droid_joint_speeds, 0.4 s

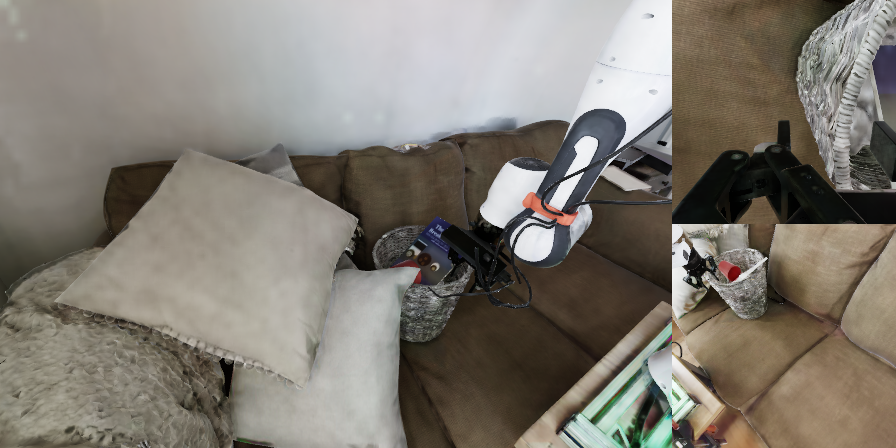R joints 23 24 -5 -154 8 185 97, 403 108 267, 13 0 -99, 99 6 13, 57. Camera 69 722 832, 69 -45 -56, -51 -86 6

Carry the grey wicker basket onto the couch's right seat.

[-0.01, 0.01, 0.01, 0.00, -0.01, 0.01, -0.01, 0.80]
